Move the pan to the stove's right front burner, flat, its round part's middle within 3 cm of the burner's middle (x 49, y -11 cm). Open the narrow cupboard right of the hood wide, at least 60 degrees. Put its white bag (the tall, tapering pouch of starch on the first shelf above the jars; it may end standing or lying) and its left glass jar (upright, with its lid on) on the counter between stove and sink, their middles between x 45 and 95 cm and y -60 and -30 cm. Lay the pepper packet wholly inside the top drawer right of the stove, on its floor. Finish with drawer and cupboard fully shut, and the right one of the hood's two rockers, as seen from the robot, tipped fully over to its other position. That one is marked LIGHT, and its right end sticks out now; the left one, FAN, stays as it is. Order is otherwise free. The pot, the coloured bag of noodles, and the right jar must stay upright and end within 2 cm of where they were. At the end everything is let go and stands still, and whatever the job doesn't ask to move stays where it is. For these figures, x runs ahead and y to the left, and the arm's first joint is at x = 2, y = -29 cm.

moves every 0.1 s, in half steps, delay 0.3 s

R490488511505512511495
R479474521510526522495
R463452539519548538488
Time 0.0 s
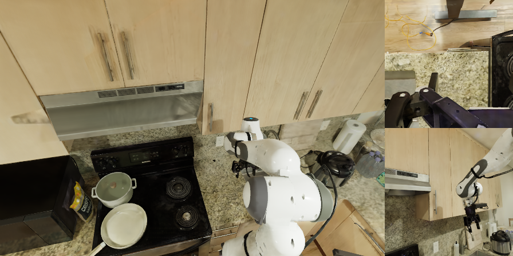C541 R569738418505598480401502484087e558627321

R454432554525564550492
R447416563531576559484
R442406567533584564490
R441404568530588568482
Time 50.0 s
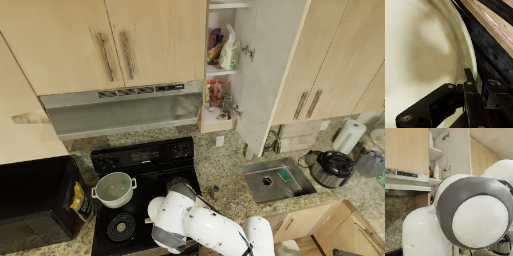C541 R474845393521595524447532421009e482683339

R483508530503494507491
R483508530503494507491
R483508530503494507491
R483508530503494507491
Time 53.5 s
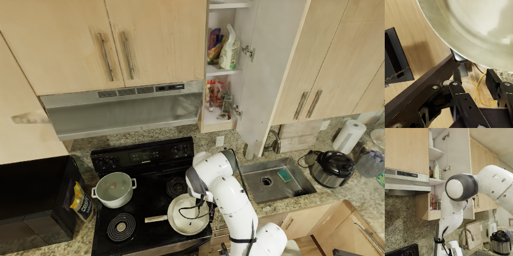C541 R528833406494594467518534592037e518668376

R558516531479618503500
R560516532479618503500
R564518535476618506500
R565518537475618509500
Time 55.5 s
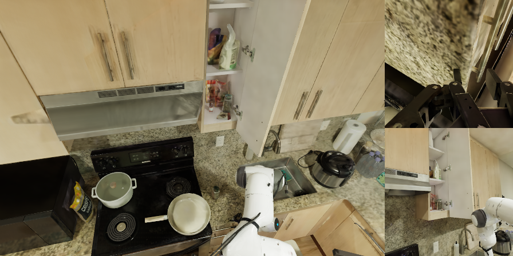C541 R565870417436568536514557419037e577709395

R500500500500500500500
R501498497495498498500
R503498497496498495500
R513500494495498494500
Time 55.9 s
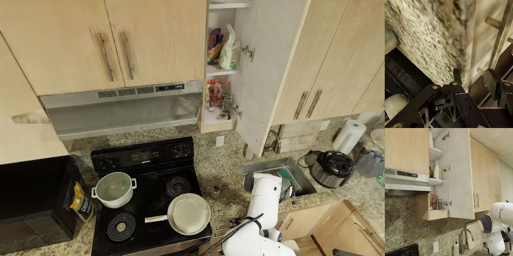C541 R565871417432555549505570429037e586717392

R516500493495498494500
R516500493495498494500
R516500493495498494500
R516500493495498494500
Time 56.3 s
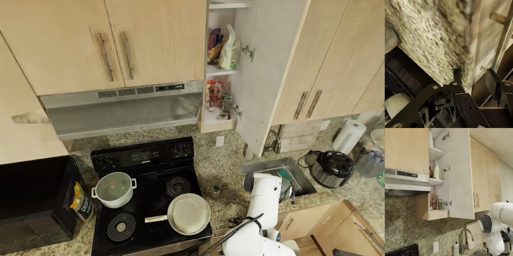C541 R563871418432554549504570429037e586717392

R515498493496498495500
R513498494496498495500
R508498494
R503498492
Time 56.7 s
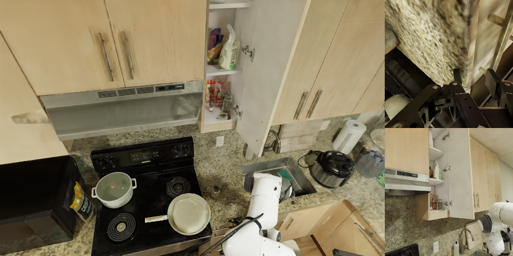C541 R564871417432555549505570428037e586717392

R499498492
R497498493
R496498495
R496498495
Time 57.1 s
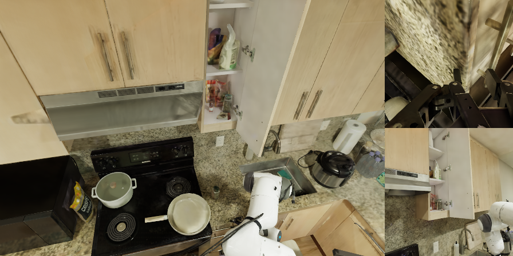C541 R566871417433557548507569427037e586716392

R497498497
R496498500
hold
hold
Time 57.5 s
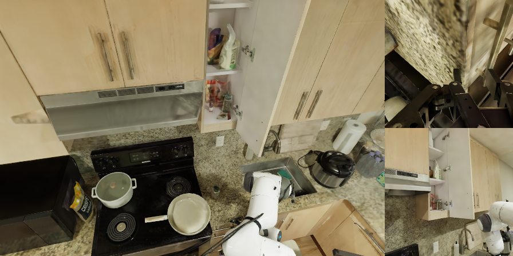C541 R566871417433558547507568427037e585716392

R507498486
R516496471
R527510462509500496500
R535526460516500493500
R535546471527500488500
R532562483536500486500
R518566507534504489500
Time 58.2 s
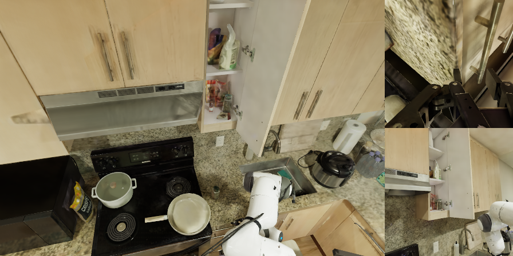C541 R567871413434559546509567426037e586716392

R503566525531506491500
R488560541528508494500
R476552550526508495500e516568473
R473548552525508497500e516564473
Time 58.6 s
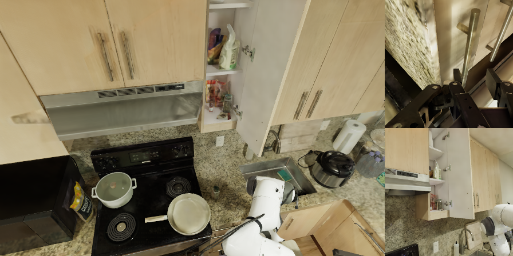C541 R571877408436558551514573433037e590722389

R477546552523510496500
R485546546520510495500
R488546541519510494500
R496538530515508495500
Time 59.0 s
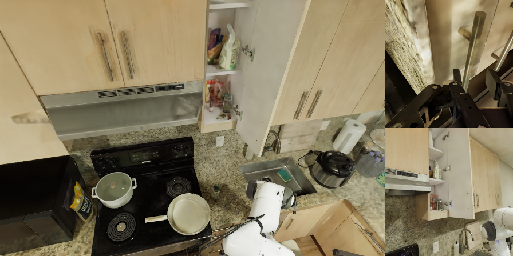C541 R566882413437554556514579440037e590729388

R504530523513508494500
R510524517509508496500
R514520516509508496500
R511518515509508496500
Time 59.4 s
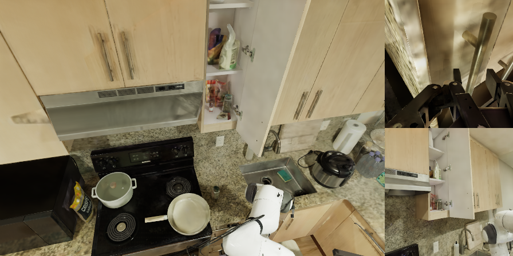C541 R562886417438551559513581443037e590733386

R510516513509508496500
R507516510507506497464
R505512506504504498464
R502508504502502499466
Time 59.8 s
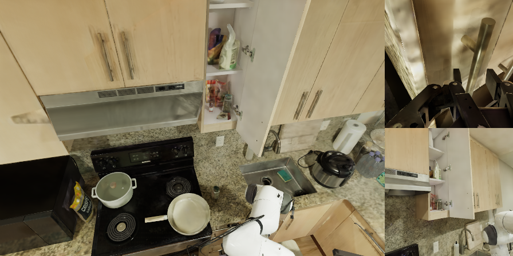C541 R563887418439551561513582445037e590735385

R500502504502500499476
R498504501499498498486
R499504498499498498488
R499504498499498498488
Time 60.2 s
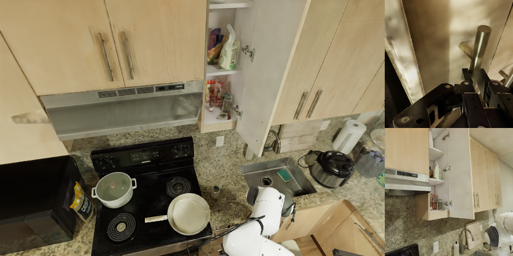C541 R564888419441549564512584447013e592737384

R499504498497498499488
R499504498
R499504498
R499504498
R499504498
R503504481
R506504464
R512502438491494500490
R516502414486492502490
R521502385478486505490
R525502364470484507490
R527500354465482509490e525480493
R528500352461482511490e525480493
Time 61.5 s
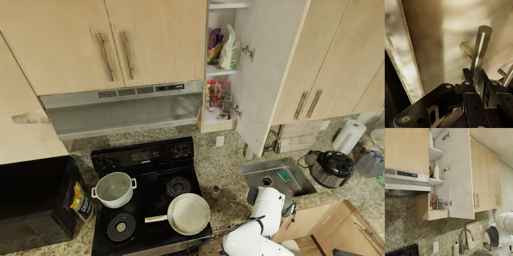C541 R564888417440549563512584447013e592737384

R527500354458482510490
R526498357457484511490
R526498361456484509490
R525498364456484509490e515486495
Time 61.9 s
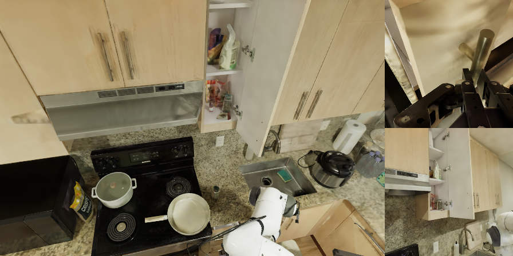C541 R567888402434553553514579440013e595736383

R523498380461484506490e517488494
R519496395466488507490
R513496422473492503490
R511496440478496501490
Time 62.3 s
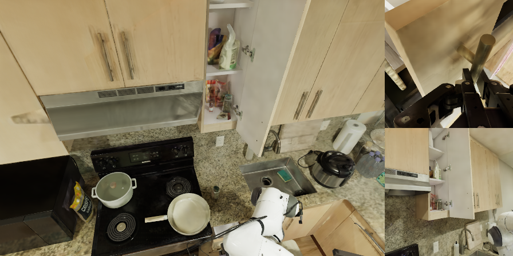C541 R570888387428556541516571431013e597735382

R508496455481496502514
R509496461483496501514
R509494461483498501514
R506490469486498504505e519484494
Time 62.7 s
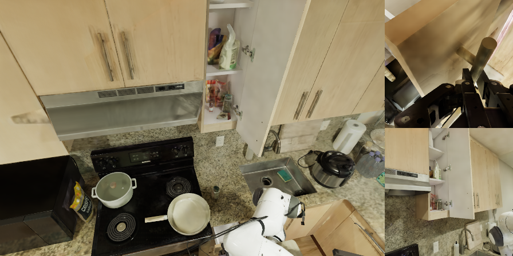C541 R571888380426557535517566427013e598735381

R516476467476496506500e515472500
R527466462464494507500
R537446461454486505500
R544428465451478502500
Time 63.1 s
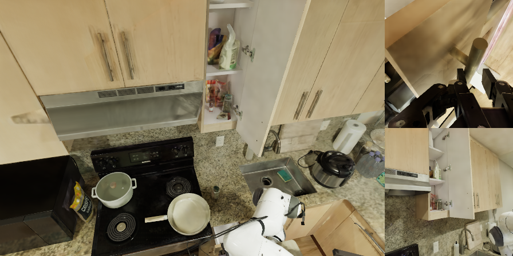C541 R572889378426559532518564425026e598735381

R542394472450460496500
R532364479449448490500e413366574
R503344516473446488500e408340569
R476332550495450489500
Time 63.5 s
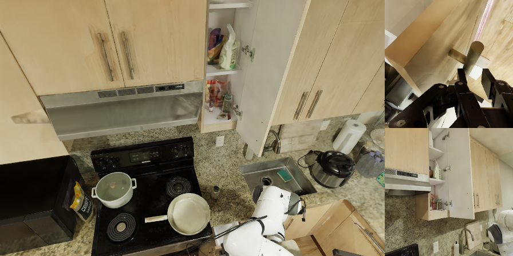C541 R577886375423562517524551418026e596730383

R452326574520458495500
R442326581537464499500
R436322581548470500500
R431322581555474500500
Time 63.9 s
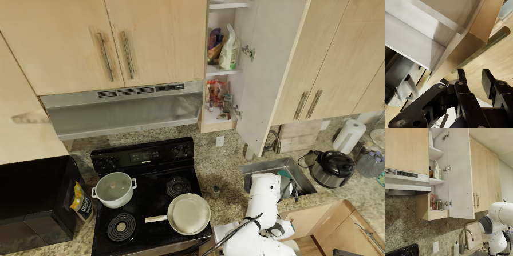C541 R580871382427568491549542424026e585714392

R425316577558480498500
R421314573560484497500
R416308566561488495500
R414306558560490493500
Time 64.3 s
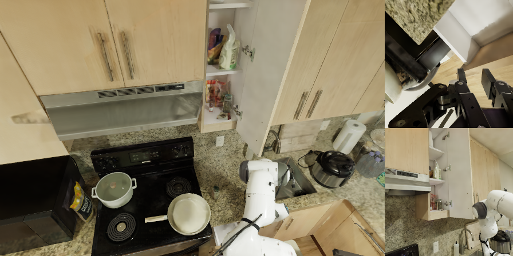C541 R572851400430571496562558446026e577692393

R414304552562486487500
R416302547563482485500
R418300541566470477500
R422298535567462468500
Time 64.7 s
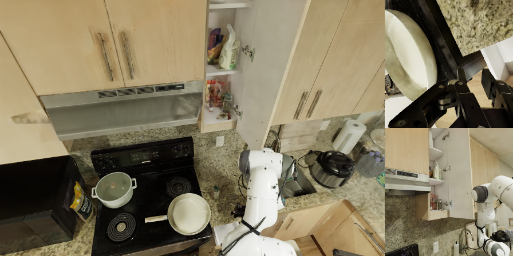C541 R562829416433573515568568473026e572669386

R426300525567452459500
R429304517566446453500
R432308511567440448500
R437314506566438446500
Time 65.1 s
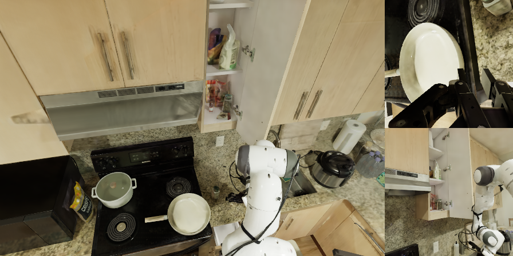C541 R553804428440574530579561508026e564649371

R441318505566438446500
R443320506565438445500
R449318514562444448500
R455318522558450452500
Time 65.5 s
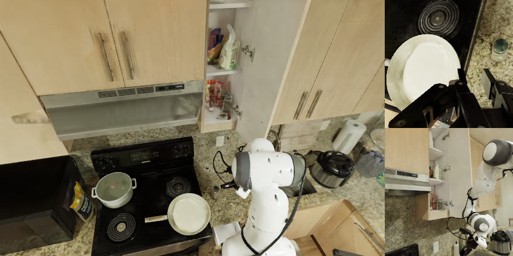C541 R544779436451578539582527550026e556634349

R466320533551460462493
R477324541543468470493
R487328554538478477488
R492332565531486482494
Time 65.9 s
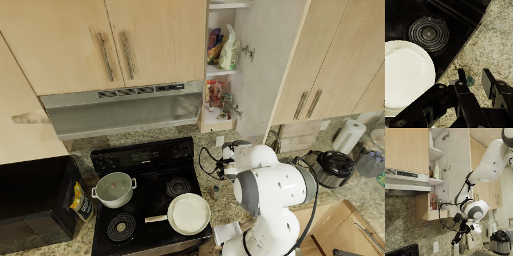C541 R537753443461576552567484573025e553628329

R493336573528492485489
R493340578526494489495
R500350588524498489488
R505358599520502491493
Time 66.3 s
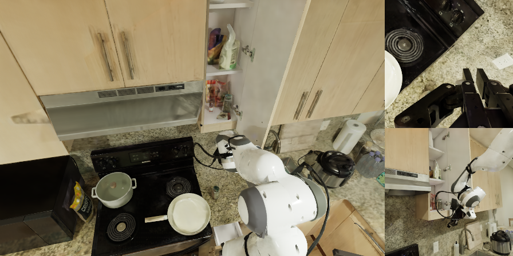C541 R536726454466569564553459574012e554627317

R514376614518508492494
R519394632516512493500
R523428634510514493500
R525452634506516495500
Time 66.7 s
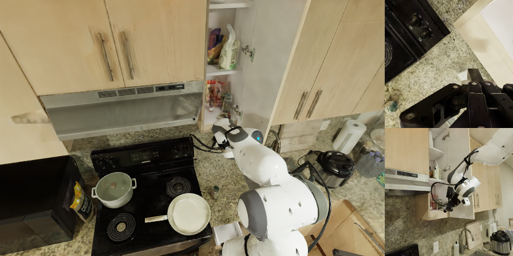C541 R536701469470561574548443567000e553627316

R520476609504514498500
R514486586501512502500
R506496552499508503500
R501500526497504503500
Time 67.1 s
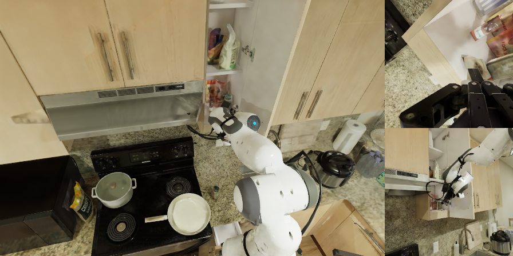C541 R540687487478555580548434558000e552628326

R498502510495502504500
R496504500495502504500
R497504497495502504500
R496506495495502504500
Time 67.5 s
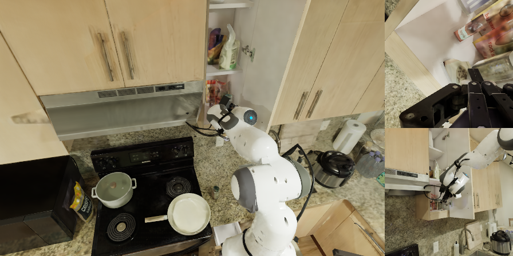C541 R542686495482554582549433555000e552629334

R498508495495500504500
R498508495
R498508495
R498506495
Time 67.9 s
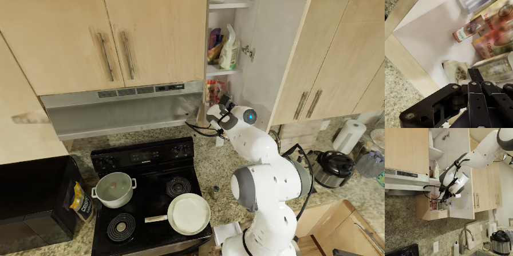C541 R542685496482554582550433555000e552629335

R498504495
R498502495
R500500496
R500498496
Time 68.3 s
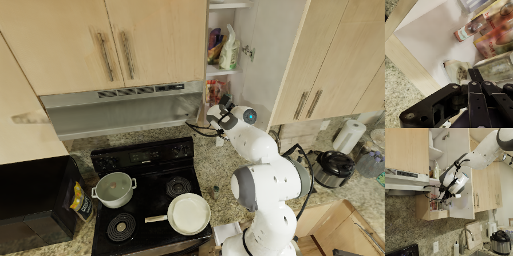C541 R542686496481555582551434556000e552629335

R500498496
R500498496
R500498496
R500498496
